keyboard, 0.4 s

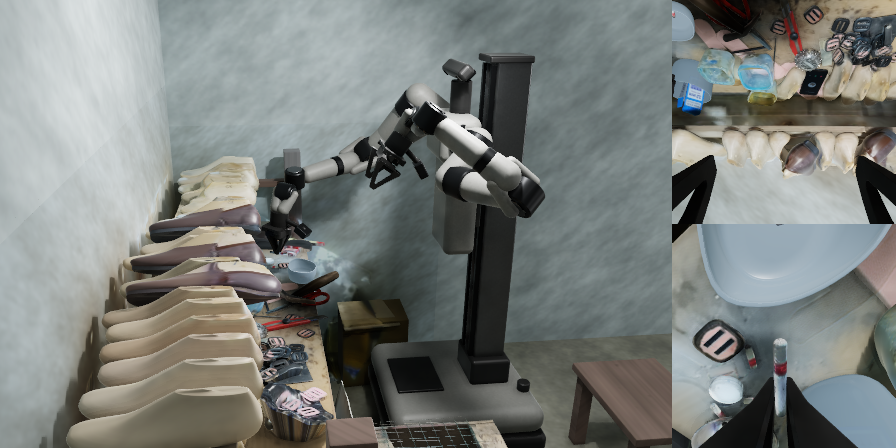R -186 779 1890, -9 100 2, -47 -2 -89, 7. L 91 452 1574, -57 82 -2, 7 2 -100, 89. Camera 859, 0 34 94, 100 0 0

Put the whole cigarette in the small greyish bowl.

R> d30 r26 s13 k1 e1 l2 x1
